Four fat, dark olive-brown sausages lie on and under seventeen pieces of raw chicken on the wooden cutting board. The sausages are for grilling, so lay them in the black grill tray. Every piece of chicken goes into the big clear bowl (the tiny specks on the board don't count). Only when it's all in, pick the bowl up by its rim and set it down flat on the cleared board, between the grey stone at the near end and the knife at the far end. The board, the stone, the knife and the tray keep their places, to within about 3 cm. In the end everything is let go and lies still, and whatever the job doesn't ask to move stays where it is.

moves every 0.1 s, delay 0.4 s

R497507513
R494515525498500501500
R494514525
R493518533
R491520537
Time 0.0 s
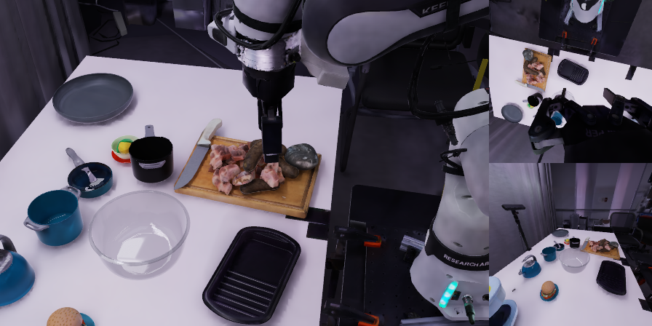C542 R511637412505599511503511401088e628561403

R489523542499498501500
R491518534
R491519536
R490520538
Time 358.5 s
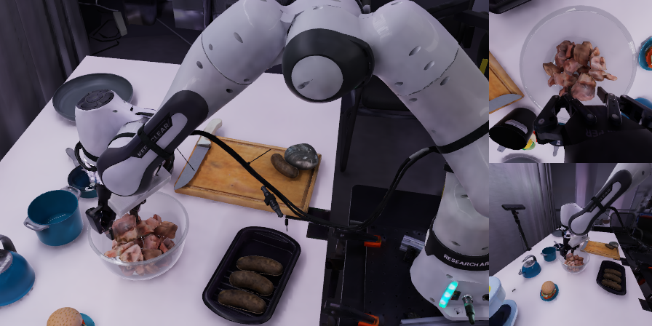C542 R433727447500600500434500425074e531597424

hold
hold
hold
hold
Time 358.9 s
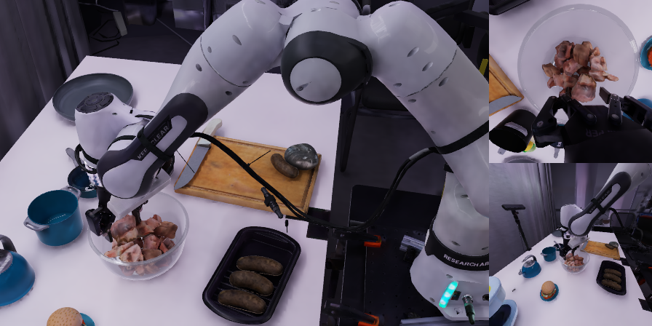C542 R433728447500600500433500425074e530597424

R502485500
R503470501
R513451510500500500493
R523434518500499500493
R536437527500499500495
R547448532499497499500
R553461533499496499500
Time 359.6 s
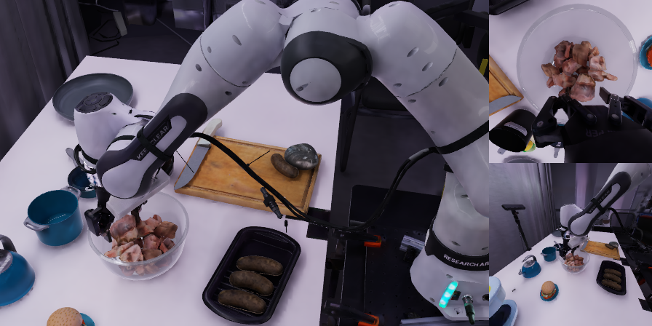C542 R433726447500600500433500426073e532595424

R545475524499496499500
R545482522499496499500
R544485523500496500500
R546486527500496501500
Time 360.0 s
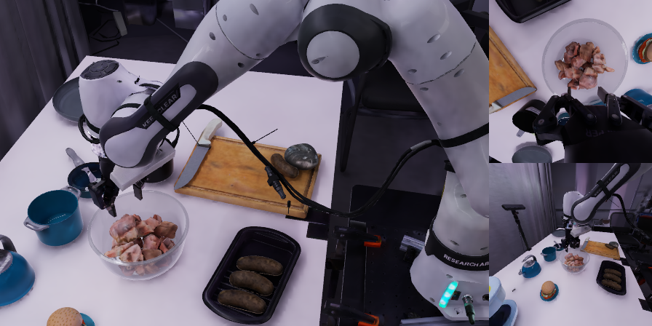C542 R439712455499600500433500426068e538587426

R538486523500496502500
R539485524500496502500
R540484525500496502500
R543484528500496502500
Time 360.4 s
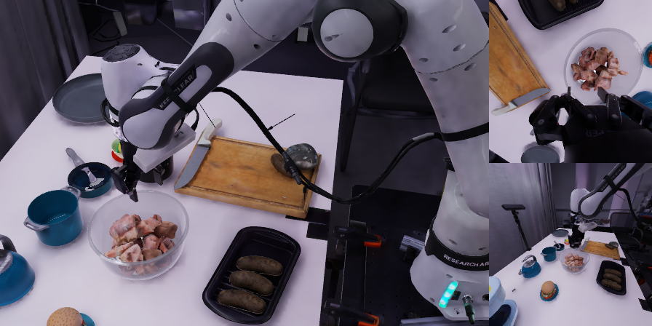C542 R449711462501600500433501425068e543582428

R536485522500496502500
R537485523499496503500
R538486523499496503500
R542486527499496503500
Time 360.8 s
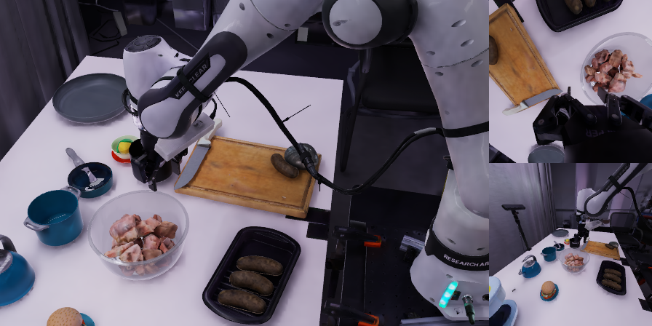C542 R458710471502600500434502425068e547579430

R536486521499497503500
R536486521499497503500
R537485522499496503500
R540486525499496503500
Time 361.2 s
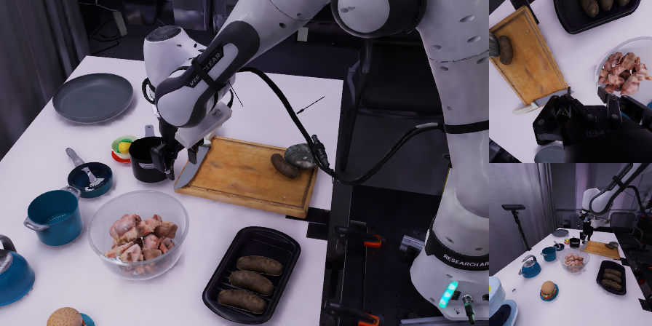C542 R467709479503600500436502423068e551576432

R534486520499497504500
R535486521499497504500
R536486521499497504500
R540486524500496503500
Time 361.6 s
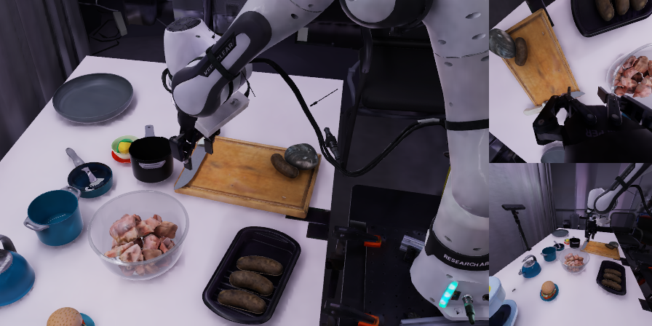C542 R477709487503600500437502422068e555574434

R533487519500497503500
R535487520500497504500
R536487521500497504500
R538487523499497504500
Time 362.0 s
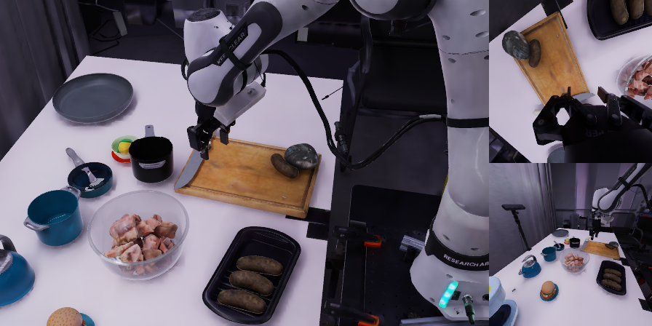C542 R486708495503600500438502422068e559572436

R533487519499497504500
R530487517500497504500
R525488513500497503500
R523488510500497503500
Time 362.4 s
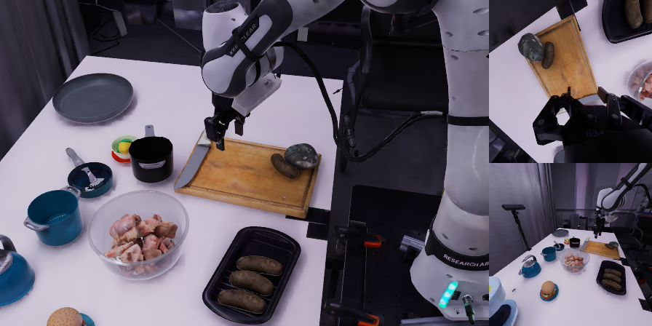C542 R495707502503600500439502421068e562571438

R520488508500497503500
R519489507500497504500
R517489505500498504500
R515489504500498504500
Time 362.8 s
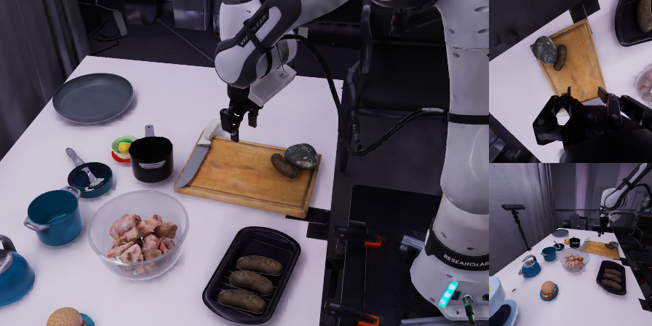C542 R501707508503600500440502420068e564570439

R514489503500498503500
R513489503500498504500
R513489503500498504500
R512489502500498504500
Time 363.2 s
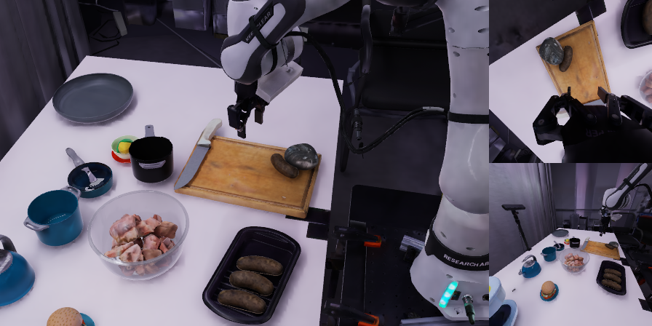C542 R505706511503600500440502420068e565570440

R510489500500498503500
R508489498500498503500
R506489497500498503500
R506489497500498503500
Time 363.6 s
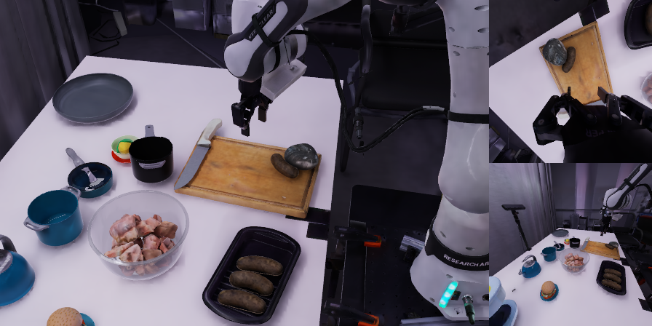C542 R507706513503600500440502420068e566570441

R506489497500498503500
R506490497500498503500
R504492497
R503496498
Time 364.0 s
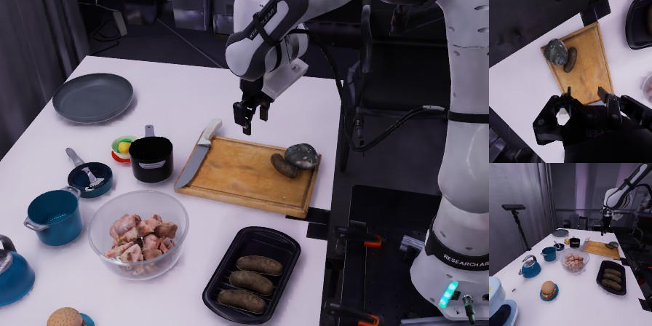C542 R508706513503600500441501420068e567569440

hold
R499502500
R499503501
R498503502
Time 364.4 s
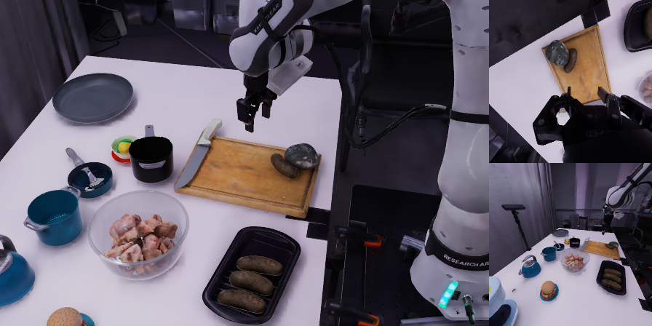C542 R509703513500600500442500419068e569568439

R498502502
R498502502
R498502502
R498502502
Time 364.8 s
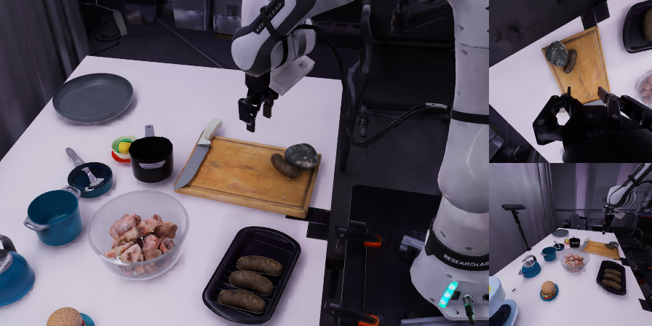C542 R510703512500600500442500418068e569567439

R498502502
R498502502
R498502502
R498501502
R498500501
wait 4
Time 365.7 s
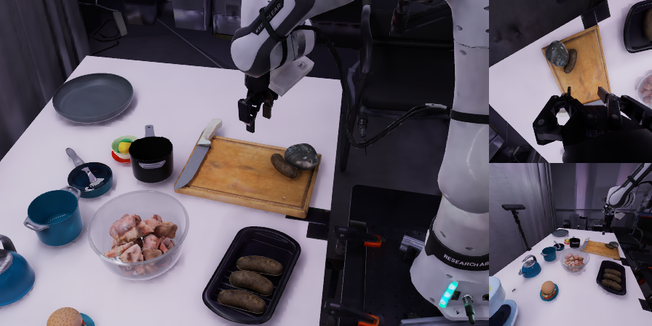C542 R509704513500600500442500418068e569567439

hold
R510510504500502500491
R520520510500503500491
R527531514500504500493
R532539516500503500500
R528536513
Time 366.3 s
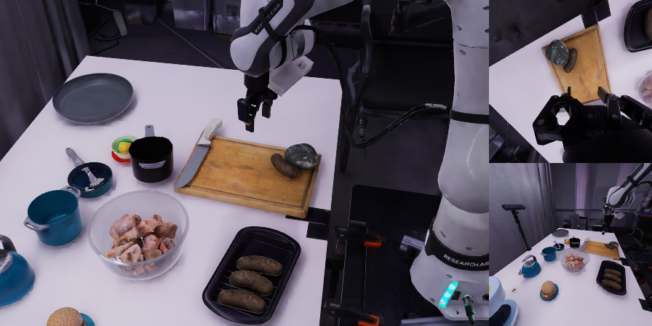C542 R509704513500600500442500419066e569568440

R520539508500502500500
R513541505500502500500
R507537502
R504540501501501500500
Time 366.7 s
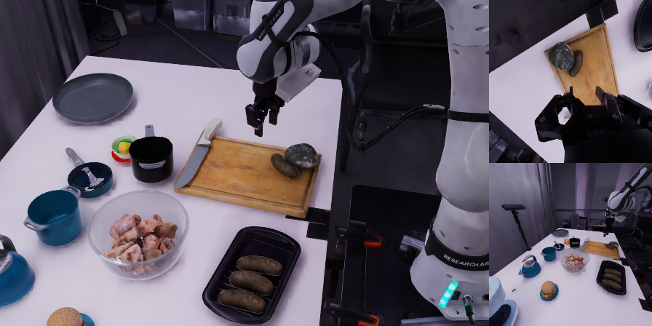C542 R516713517500600499439499421058e567571444

R501543501
R499534502
R499530503
R499526504
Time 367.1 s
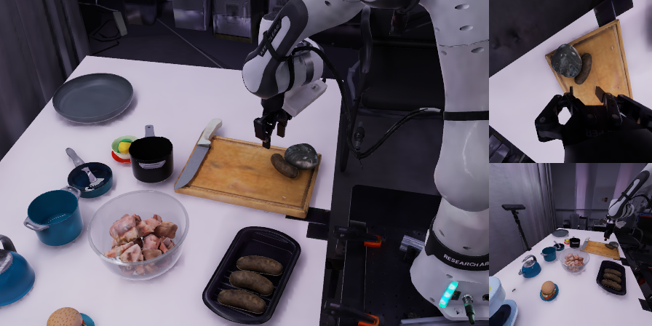C542 R520724518501600499436500423058e563576449

R499519504
R499515504
R498509503
R498504503
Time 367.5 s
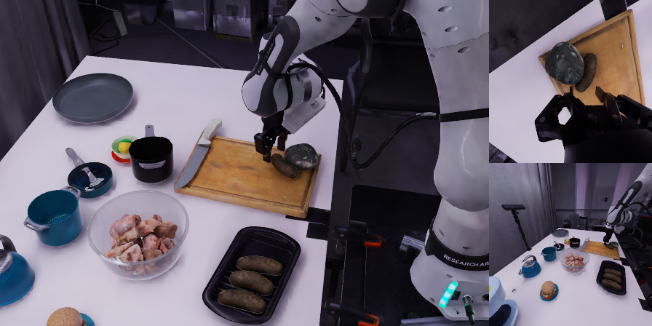C542 R520734517501600500436501423058e559581453

R495501498
R491499493
R489499487500498502500
R488499484500496501500
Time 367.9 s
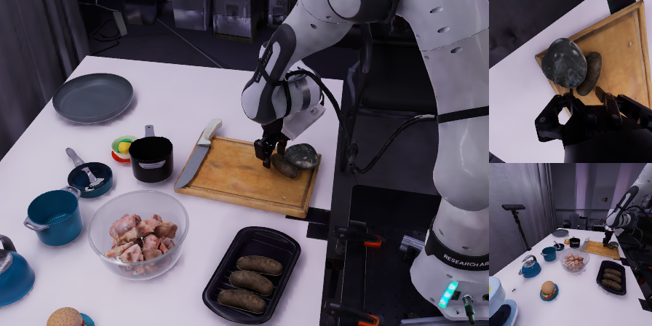C542 R520738518501600500436501423058e557584455

R492499487500497501500
R496498485501492500500
R499498485501489500500
R501498484501487500500
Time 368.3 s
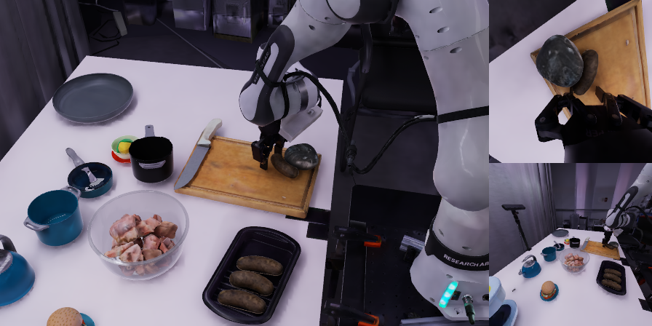C542 R517738516500600499437500422058e557584455

R503497486501489500500
R505496487501488500500
R506495487501487500500
R506494486501485500500
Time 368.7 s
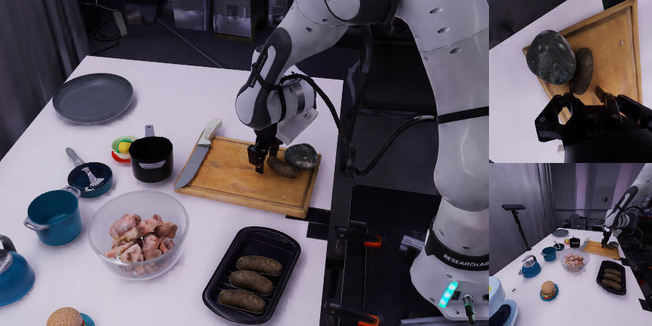C542 R515739513500600499443499418058e556584454

R506494485500486500500
R506493487500490500500
R506493490500494500500
R506493492500496500500
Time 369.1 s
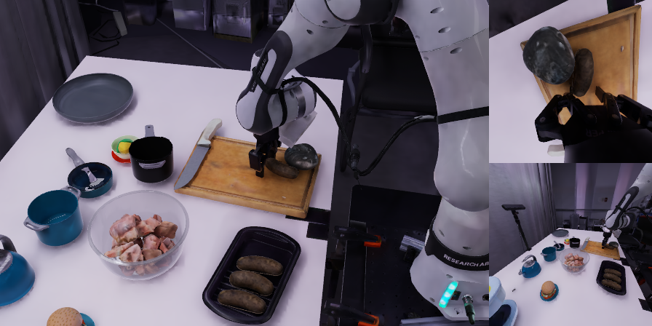C542 R515740511500600500452500412059e556584454

R506494493
R506494493
R506494495
R505494497
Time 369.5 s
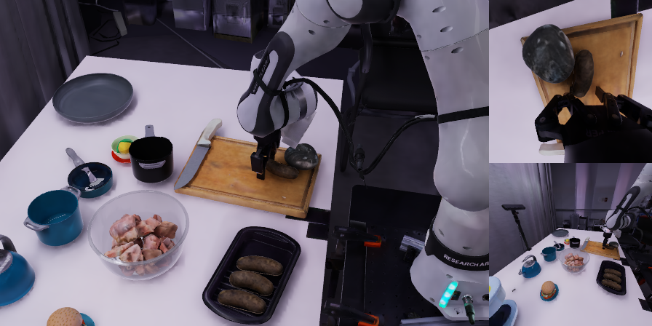C542 R514740509500600499458499409059e557584453

R503495499
R500497500
hold
R499501501
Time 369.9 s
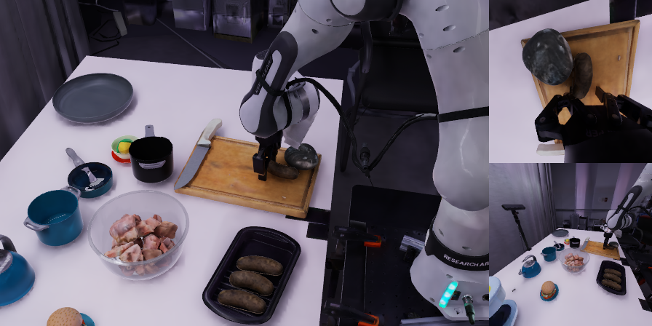C542 R516739507500600499460499408059e558582453

R499502502
R499502502
R499502502
R499502502
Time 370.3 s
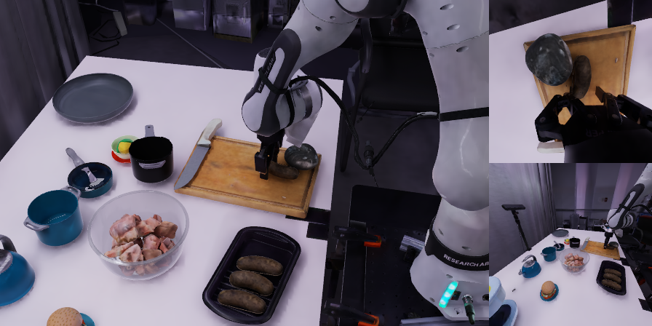C542 R516737507500600499460499408059e559581453

R499502502
R499502502
R499502502
R499502502
R499502502
R499502502
R499502501
R500502501
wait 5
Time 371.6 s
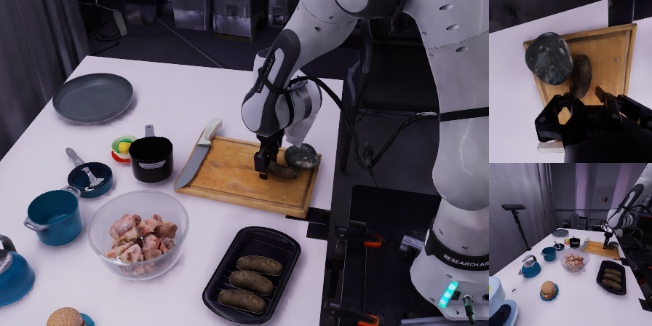C542 R516738507500600499460499408059e559582453

R503500500500502500495
R506499501500505500495
R509499501500504500490
R511499500500504500495
R508499498500503500495
R506499496
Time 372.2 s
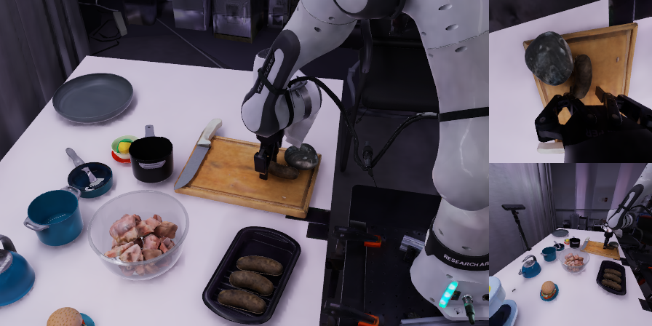C542 R516738508500600500460500408054e559582453

R504499495500502500460
R503499495500502500460
R502499495500502500460
R502499495500502500465
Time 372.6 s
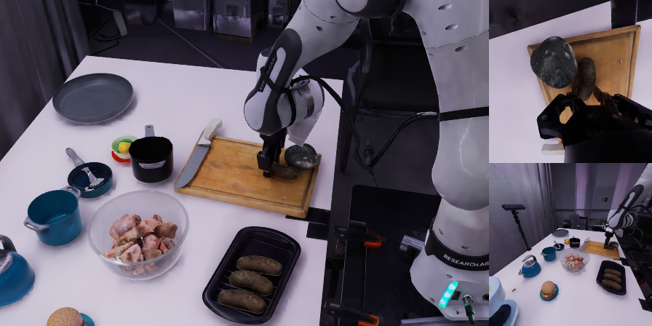C542 R518738509500600500458500409048e559582454

R503499495500502500468
R503499495500502500469
R503499495500501500469
R503499495
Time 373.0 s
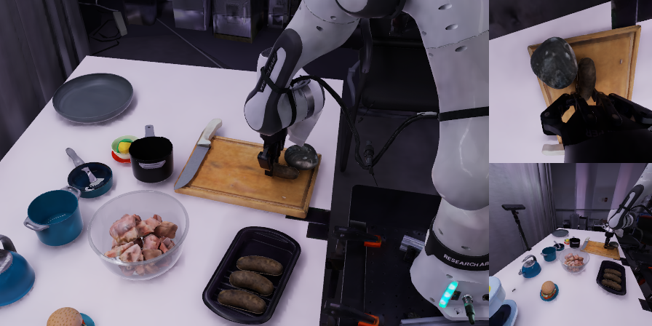C542 R518738509500600500458500409032e559582453

R502499495
R502499496
R501499497
R495495498
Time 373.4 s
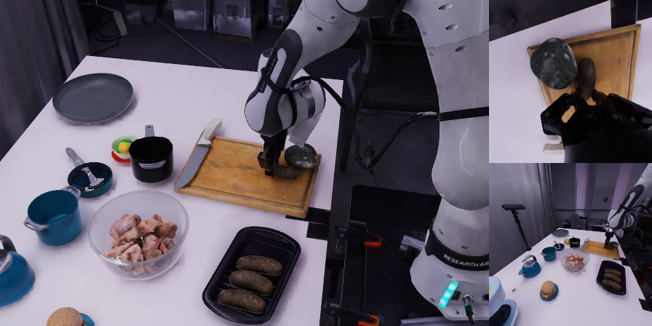C542 R519738509500600501457500410031e559582453

R489491497
R487484498
R486478499
R490463501
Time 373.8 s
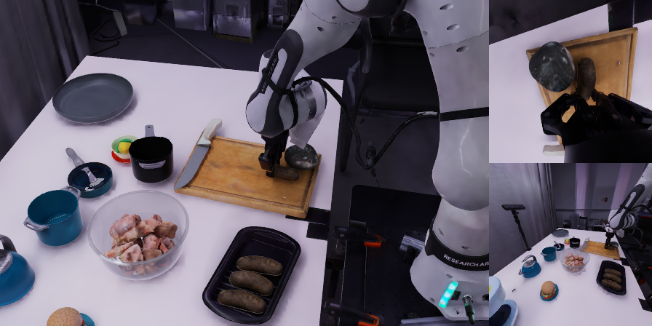C542 R519738507500600500456500410031e559581452

R494450503
R498434499
R501421493
R505421476
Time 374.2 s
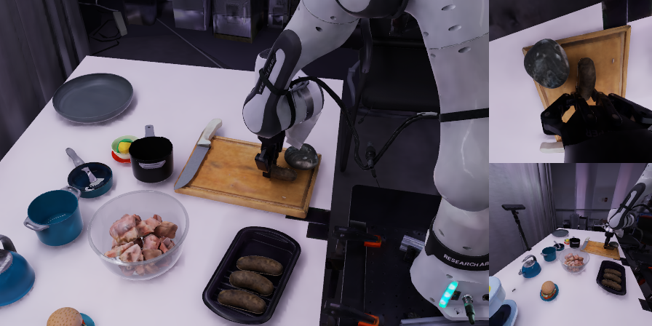C542 R516735506500600500456500410031e560578449

R508425460
R509447465
R508467477
R507482492
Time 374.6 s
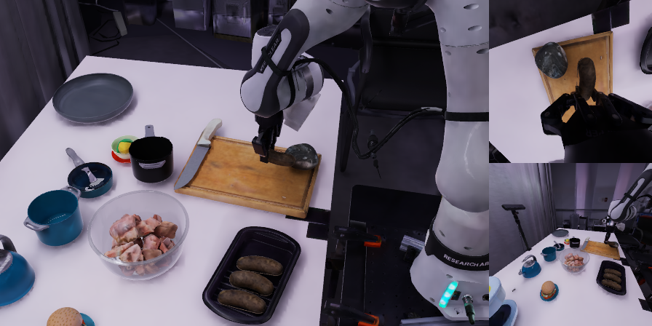C542 R515718504499600500456499410031e567570441

R505491503
R503495507
R500495508
R498495506
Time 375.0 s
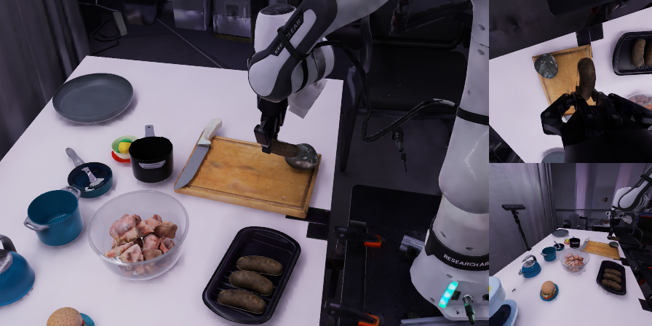C542 R516706494498600499456499410031e576562432

R496495505
R497497503
R498498502
hold
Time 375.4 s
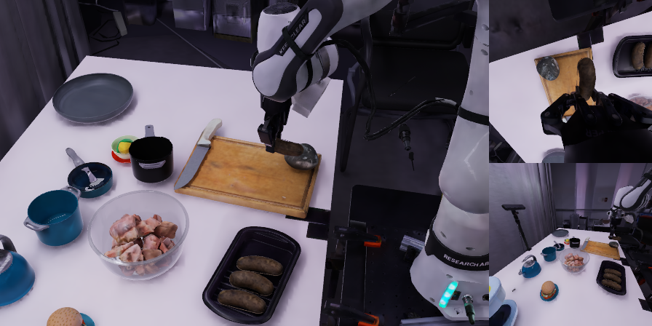C542 R518706495500600500456500410031e577562431

hold
hold
hold
hold
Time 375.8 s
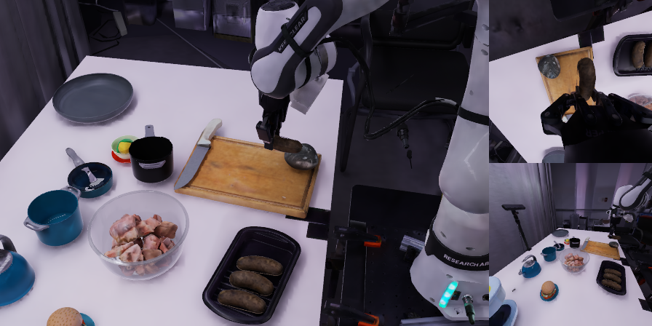C542 R517704496500600500457500410031e577562431

hold
R497501484
R494501470
R494501466
R494500458
R495499454
R496499456
R495503454
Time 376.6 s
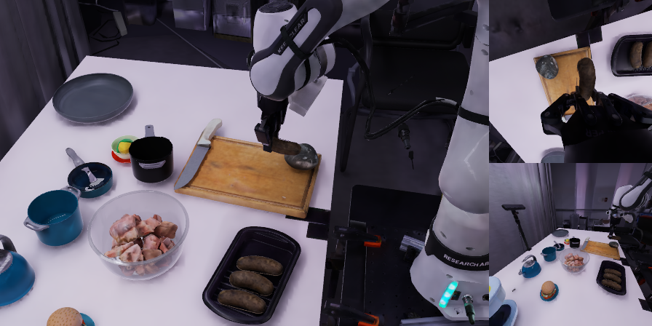C542 R516705491501600499457500410031e577561430

R495507454502501502490
R495509458502501502490
R495515458502501503490
R494519458501501503490
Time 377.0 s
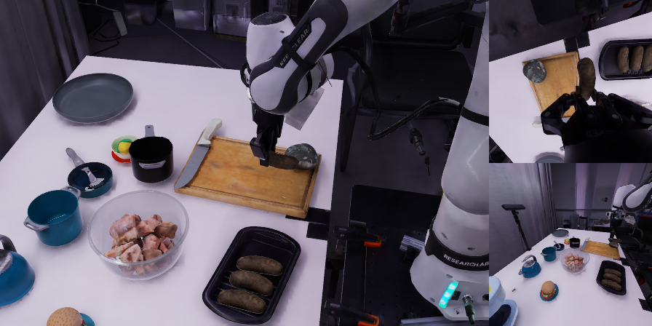C542 R514705478502600498457499410031e578560426

R495519462
R494525463
R493532465
R494534469
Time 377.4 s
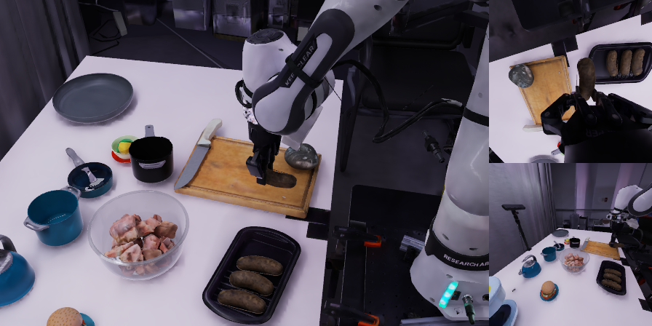C542 R512709466502600499456500410031e578560423

R494541474
R495544479
R495545483
R496535489
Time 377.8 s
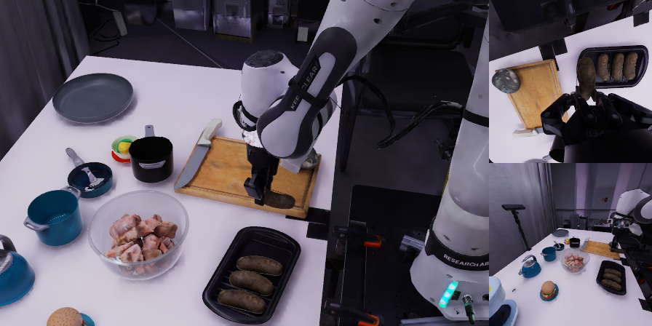C542 R511715455501600499456500410031e574561423

R496532493
R495527497
R494525498
R494524499
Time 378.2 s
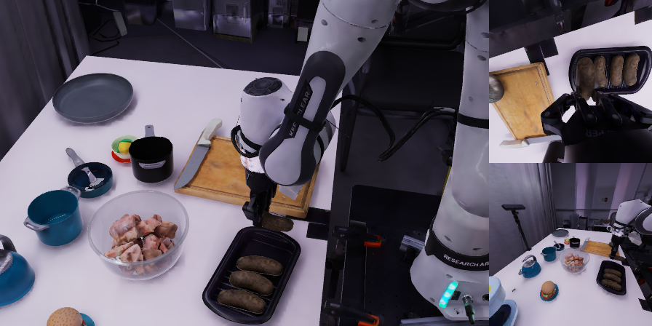C542 R510725449501600499456499410031e566565425

R495522499
R495519500
R495515500
R495513501
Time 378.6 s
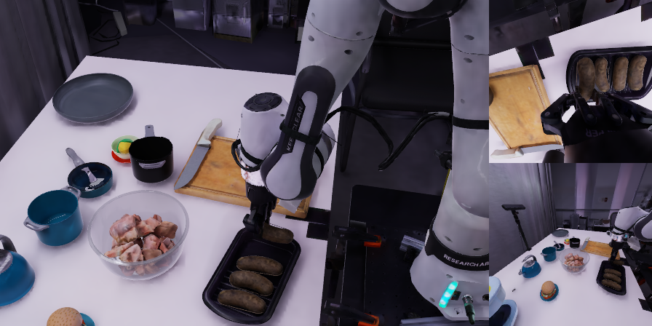C542 R510731448501600498456499410031e560568428

R496513501
R496514501
R497514501
R497512501502500501514
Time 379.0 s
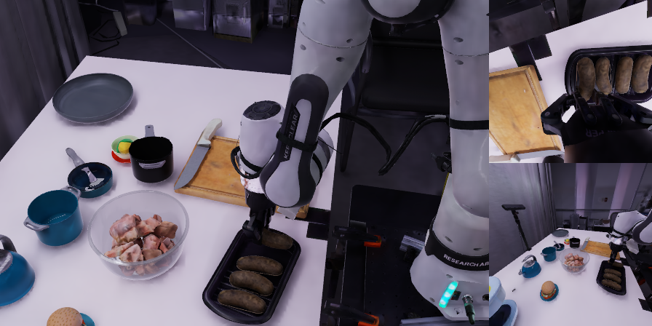C542 R510735448501600498456499410031e557571429

R497509501502500501510
R497507502502500501510
R497506503502500502509
R498505504
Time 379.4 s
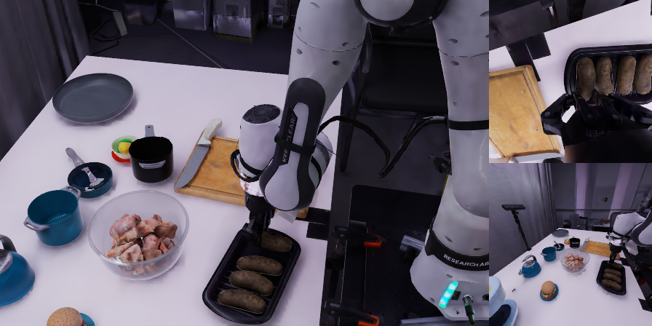C542 R510737447501600498456499410031e555572430

R500506503
R501505502
R501503500
hold
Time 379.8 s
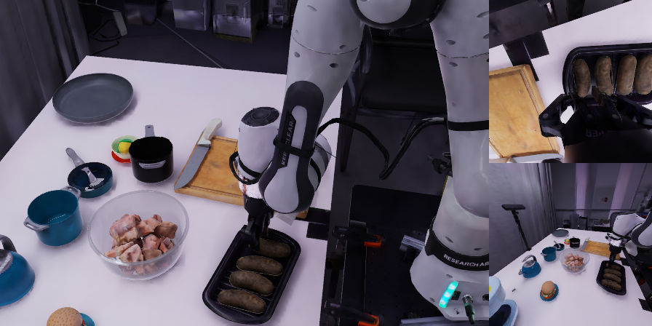C542 R509737448500600499456499410041e554573430

hold
R499498500
R499498500
hold
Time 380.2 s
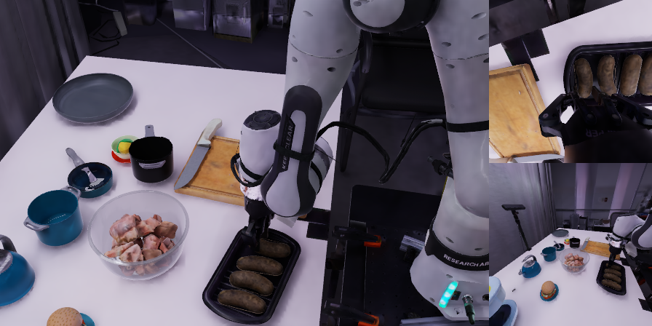C542 R509739448500600500456500410041e553574430

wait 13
R502500499
R502500499
R502500499
R502500499
hold
hold
hold
hold
R500485500
R499470500
R499451501
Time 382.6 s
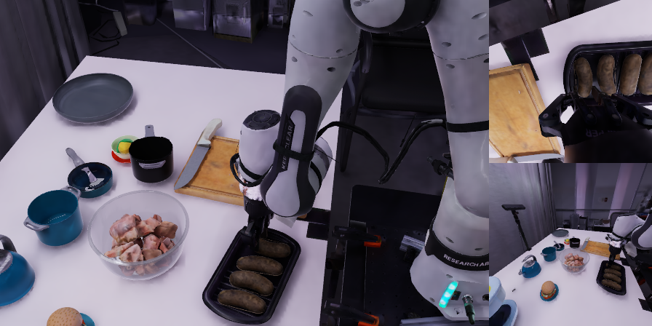C542 R509739448500600500456500410041e554573429

R499438500
R496431501498503502492
R493430502497507504492
R480440508494513507494
R468451513491516509500
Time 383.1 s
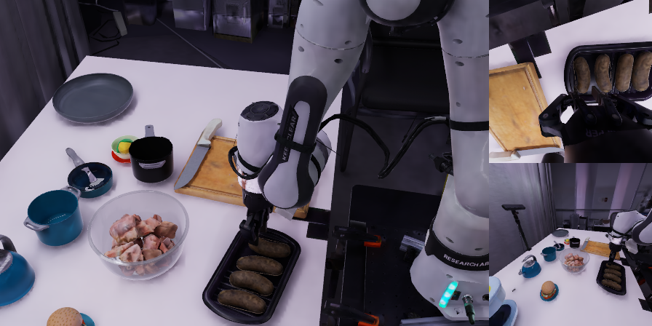C542 R508730448501600500456500410041e561568426

R459469517490517510500
R452483520489516509500
R454494519491513508500
R452500520491513507500
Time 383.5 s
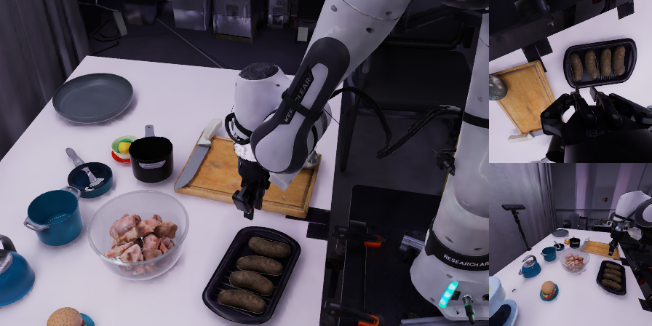C542 R504710450495600496445494417033e574560421

R452504520491512507500
R453506520491512506500
R463508517494508505500
R467509515495506504500
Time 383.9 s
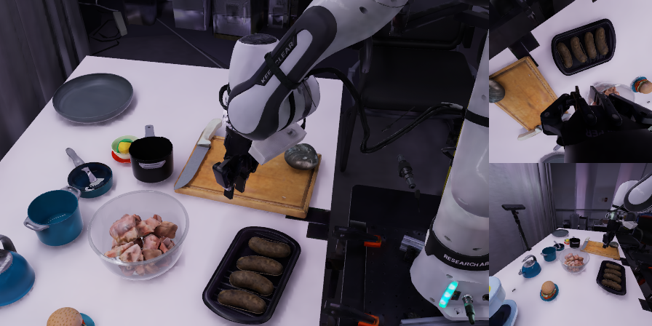C542 R492703454485598488432481429033e576560421

R471509513495505504500
R473507512495505504500
R475507513496505504500
R478507512497504504500
